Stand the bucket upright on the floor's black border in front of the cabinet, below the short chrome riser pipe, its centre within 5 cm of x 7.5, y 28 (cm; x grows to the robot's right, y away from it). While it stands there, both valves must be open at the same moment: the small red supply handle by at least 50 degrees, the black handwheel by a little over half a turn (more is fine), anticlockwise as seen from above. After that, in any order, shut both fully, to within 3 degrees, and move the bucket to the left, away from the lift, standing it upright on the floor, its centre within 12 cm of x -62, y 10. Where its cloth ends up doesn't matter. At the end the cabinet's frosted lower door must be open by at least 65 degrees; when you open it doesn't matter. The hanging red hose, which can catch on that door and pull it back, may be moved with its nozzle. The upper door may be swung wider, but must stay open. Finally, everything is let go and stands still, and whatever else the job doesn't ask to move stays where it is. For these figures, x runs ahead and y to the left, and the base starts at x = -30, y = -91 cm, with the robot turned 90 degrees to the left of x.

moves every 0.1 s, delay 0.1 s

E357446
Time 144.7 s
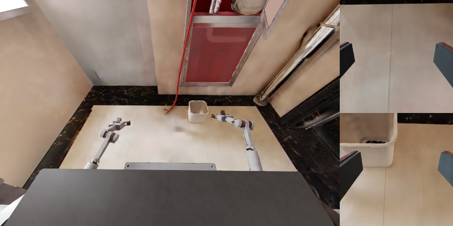C552 R605697399502569572600497500078e608652253 L401705387499568573600502499079e395654240 E496551

R504498501 E357446
R503497501 E403480
R502498501 E473498
R502499502
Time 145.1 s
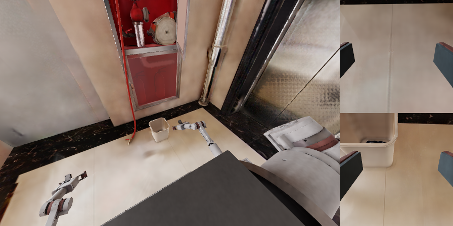C542 R515698426468569565588497547078e585652298 L340705320465568565589502546079e404655187 E472541

R502499502
R505501498e503501497
R516510488499501500500e512502488
R532520475497502500500e524503476
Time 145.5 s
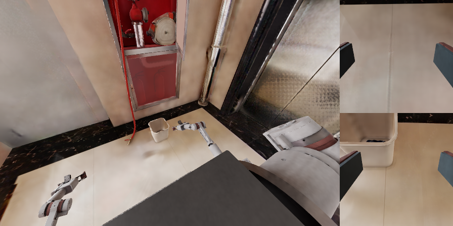C542 R515699424468570564588498547078e587653297 L339705319465568564589502547079e404655187 E472541

R546527463496503499500e535502464
R556530453495504498500e543498455
R564528444495504498500e550493448
R569525436495503498500e556485442
